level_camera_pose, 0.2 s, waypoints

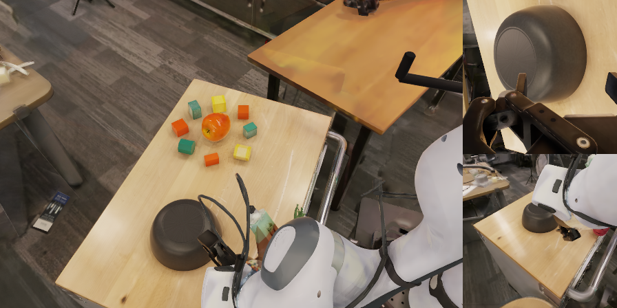R -35 735 291, -39 69 60, 54 71 -46, 83. Camera 817, 0 80 60, 100 0 0
R491684323461569560554571454083

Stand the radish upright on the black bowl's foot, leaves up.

R504680325476577559570556455076
